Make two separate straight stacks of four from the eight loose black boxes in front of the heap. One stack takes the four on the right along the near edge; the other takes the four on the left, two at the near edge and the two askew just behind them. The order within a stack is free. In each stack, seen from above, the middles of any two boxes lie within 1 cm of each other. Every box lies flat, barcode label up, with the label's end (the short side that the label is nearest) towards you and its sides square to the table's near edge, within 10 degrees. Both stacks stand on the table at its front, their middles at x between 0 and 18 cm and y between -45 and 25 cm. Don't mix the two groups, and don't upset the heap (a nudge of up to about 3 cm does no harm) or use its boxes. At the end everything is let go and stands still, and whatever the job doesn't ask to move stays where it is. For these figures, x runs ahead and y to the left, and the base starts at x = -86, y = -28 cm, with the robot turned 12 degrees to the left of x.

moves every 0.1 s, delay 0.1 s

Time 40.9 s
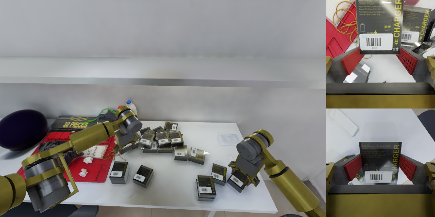C539 R594696347512599510566500425071e610638274 L444691388485597520579499561071e409604311 E500539

R491489499500496500490 L499490492500504501490
R491489499500496500490 L499491493499504500490
R492491499500496500490 L499492494499503500490
R490493499500495500490 L499493492500504500490
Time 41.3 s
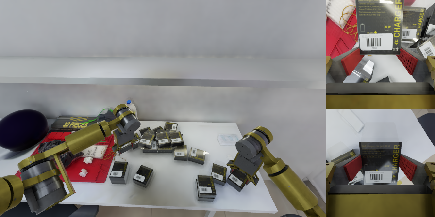C539 R590692346511599510570499428071e608637275 L444687385486597520582500557071e406606311 E500539

R488495498500494500490 L499495490501505500490
R488495497500494500490 L498496489500505500490
R488495497500494500490 L498496489500505500490
R487495498500494500490 L498496490500505500490
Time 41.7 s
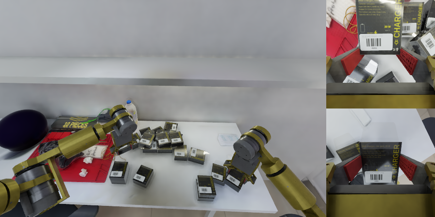C539 R585689345510599511576499435071e607637277 L443684381487597521586500551071e402609309 E500539

R487495498500494501490 L498498489500505500490e495513491
R487495498500494501490 L499498489500505500490e496515489
R488495498500494500490 L500499488500506500490
R487495497500494500490 L499499489500506500490
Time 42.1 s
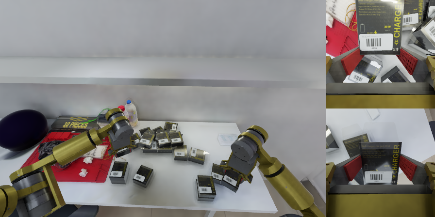C539 R581687344509599512581500441071e606636277 L443683376489597522590501544071e399613306 E500539

R487495497500494500490 L498499489500505500490
R487496498500494500490 L498499489500505500490
R487497498500494500490 L498500489500506500490e496514488
R487497497500493500490 L498500488501506500490e498516486
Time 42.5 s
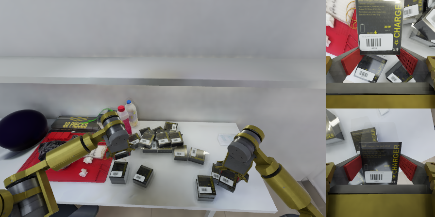C539 R575685343508599512586500449071e604636279 L442683371491597523593500536071e395616304 E500539

R487497497500493500490 L499501487500505499490
R487497498500494500490 L499500489500505499490
R487498498500494500490 L498500490500505500490
R487500497500494500490 L497500489500505500490e498511489
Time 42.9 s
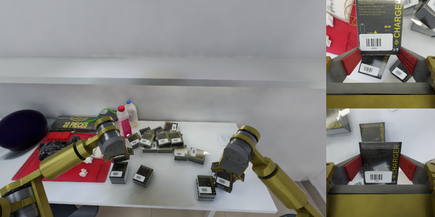C539 R569684342506599513591500459071e603635280 L442683366494597524596500527071e392622299 E500539

R486500497500493500490 L498500488500505500490e499513487
R486499497500493500490 L499501487500505500490
R487499498500494500490 L498500489500506500490
R487500498500494500490 L498500489500505500490
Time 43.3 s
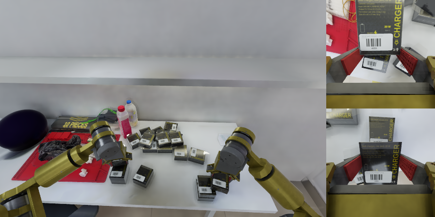C539 R563684341505599513595499469071e601635281 L441683360496597524598500518071e390626295 E500539

R486500497500493500490 L498500489501505500490e499510489
R486499497500493500490 L498500489500506500490e500511487
R487499498500494500490 L499500488500505500490
R487500497500494500490 L498500489500505500490
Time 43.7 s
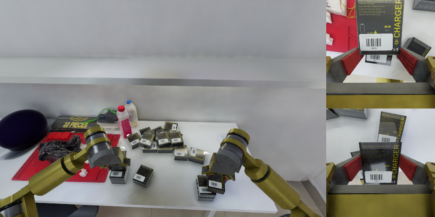C539 R557683340504599514598499479071e599635282 L441683355497597525600500509071e388629291 E500539

R487501497500493500490 L497501490500505500490
R486502498500493500490 L498502489500505500490
R487502497500494500490 L498502489500505500490e501510486
R488502497500495500490 L498502491501505500490e503511485
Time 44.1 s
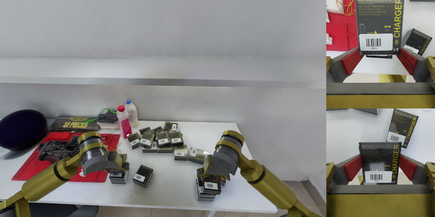C539 R551684339502599514599499489071e598634282 L440683350499597525600501500071e385631289 E500539

R489502498500495500490 L499503491500504500490
R494503499500497500490 L498504495
R499505500 L499505500
R501504500500500500514 L499503501500499500514e507506492
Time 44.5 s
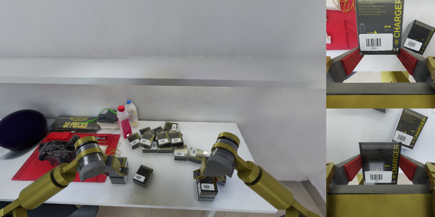C539 R548685338501599515600500494071e596634283 L440685347501597525600500495071e386634285 E500539

R501502499500500500514 L498501501500499500513e508507492
R500500499500500500513 L500500500500499499512
R500499500500500500507 L499499501500500500507
R500494501 L499494501
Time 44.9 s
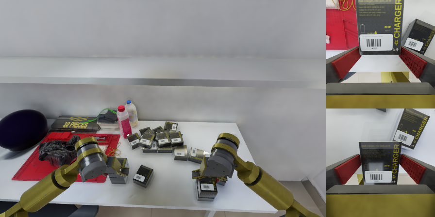C539 R547685338501599515600500495081e597634283 L440686346501597524600501495081e387635283 E500539

R500488500 L499487501e508501500
R499486500 L500486501e510501500
R499486500 L501486501
R499486501 L500486501
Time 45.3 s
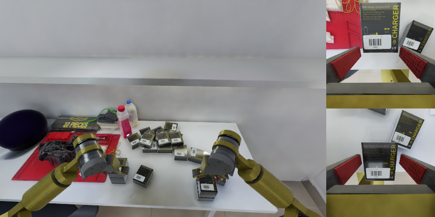C539 R548681338501599514600499495082e596633284 L440681346500597524600501495081e390635284 E500539

R499486501 L500486501
R500492500 L499492501
L499498501
hold
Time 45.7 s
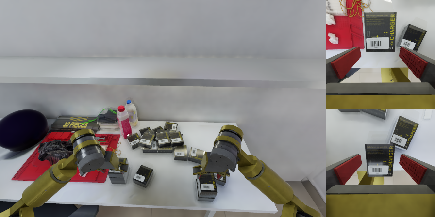C539 R548677338501599515600500495082e595631286 L440677346500597524600501495081e391634285 E500539

hold
R513503511500506500500e507498503
R544506536500519500500e522492510
R568505552500527500500e532486515
R557502541500522500500e525487512
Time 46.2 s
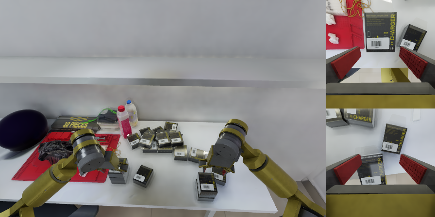C539 R556678345502599514598500482082e599630287 L440677346500597524600501495081e391634285 E500539

R526500517500510500500e511494505
R505499503
hold
hold
